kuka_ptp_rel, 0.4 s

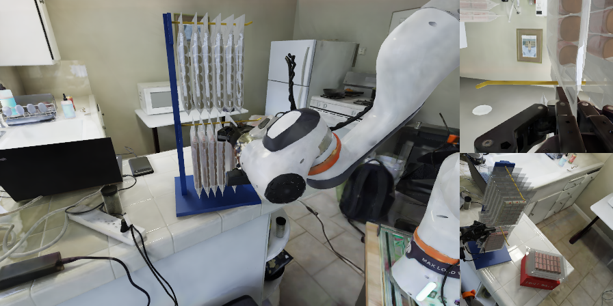R joints -6 -1 41 -132 -96 98 132, 579 96 258, 70 -71 1, 71 70 2, 5. Camera 264 652 466, 46 -78 -42, -86 -51 0

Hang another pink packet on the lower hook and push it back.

PTP_REL {A1 0.43, A2 0.24, A3 -0.33, A4 0.06, A5 -0.32, A6 -0.39, A7 0.28}
GRIP(16.4)
